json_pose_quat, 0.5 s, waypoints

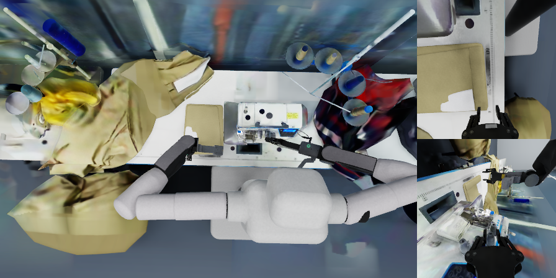R 270 -9 203, 28 90 -32, 7 32 95, 22. L 215 353 57, -2 6 -100, -100 2 2, 38. Camera 79 250 1416, 15 1 -99, 3 -100 0
{"right": {"position": [0.270, -0.009, 0.203], "rotation": [0.098, 0.110, 0.805, 0.575], "gripper": 0.022}, "left": {"position": [0.215, 0.353, 0.057], "rotation": [0.015, -0.700, 0.714, 0.027], "gripper": 0.038}}

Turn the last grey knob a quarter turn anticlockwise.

{"right": {"position": [0.252, -0.012, 0.199], "rotation": [0.106, 0.082, 0.811, 0.569], "gripper": 0.021}, "left": {"rotation": [0.015, -0.699, 0.714, 0.027]}}
